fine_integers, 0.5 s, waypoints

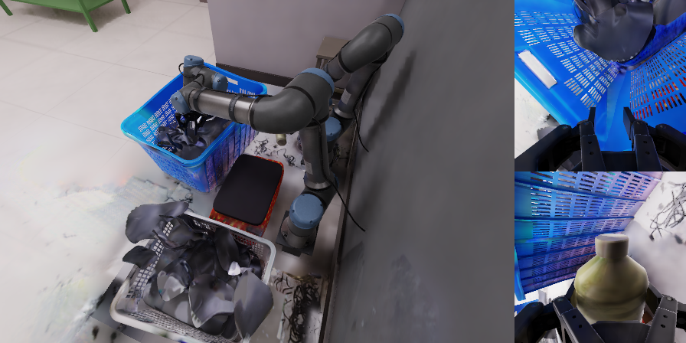R 253 -280 257, 69 45 -57, -46 -33 -82, 80. L 593 34 422, 10 34 -94, -76 -58 -29, 37. Camera 41 641 1158, 20 -55 -81, -94 -35 0
25306,-27983,25668,-19782,10334,-5746,7957,59331,3385,42173,-25163,11915,754,3668

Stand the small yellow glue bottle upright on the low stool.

30436,-14436,30857,-20484,1580,-7699,4027,57148,19361,42885,-27431,10349,2571,3710
